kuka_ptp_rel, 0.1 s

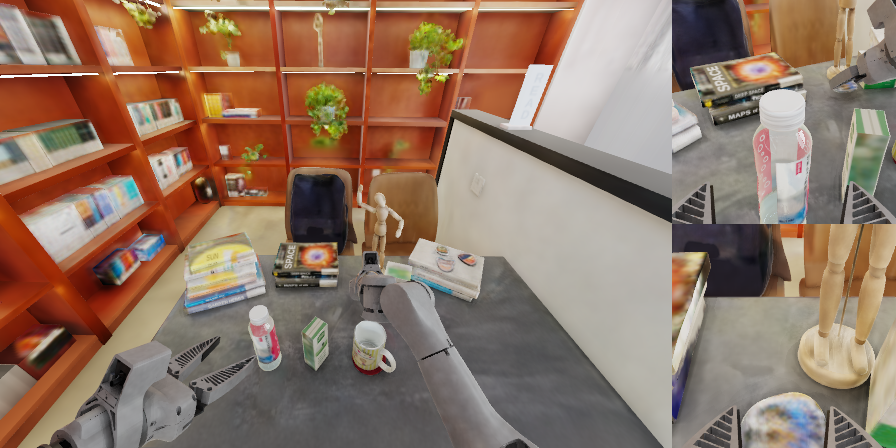R joints -68 2 -21 -108 27 -58 -42, 462 -72 41, 74 -3 -68, -3 -100 1, 57. L joints 154 24 -32 -154 -28 12 -16, 157 227 171, 78 -36 -50, -42 -91 0, 85. Base. Camera -113 25 649, 84 -1 -55, 0 -100 0

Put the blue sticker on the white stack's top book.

R: PTP_REL {A1 -1.03, A2 0.17, A3 0.67, A4 -3.74, A5 0.89, A6 -3.04, A7 -0.78}
R: GRIP(53.0)
L: GRIP(86.0)
